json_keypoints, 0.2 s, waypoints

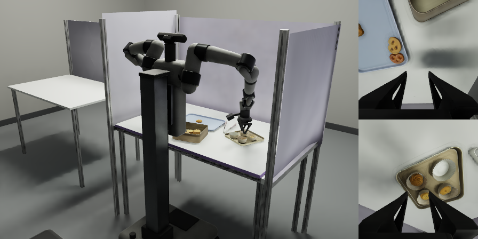R 367 -289 73, 1 0 -100, 73 69 1, 48. L 311 228 84, 2 1 -100, -99 12 -2, 49. Base. Camera -1317 -1143 819, 73 59 -34, 63 -78 0
{"right": {"points": [366.1, -288.9, 193.0, 342.4, -312.0, 72.8, 391.6, -265.5, 73.2]}, "left": {"points": [308.1, 227.3, 203.8, 276.5, 232.2, 83.1, 345.2, 223.9, 84.6]}, "base": [0.0, 0.0, 0.000]}

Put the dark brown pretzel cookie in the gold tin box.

{"right": {"points": [366.2, -289.2, 200.0, 342.4, -312.4, 79.8, 391.7, -265.8, 80.2]}, "left": {"points": [334.0, 219.5, 201.3, 301.2, 221.3, 80.6, 371.7, 218.7, 82.0]}}
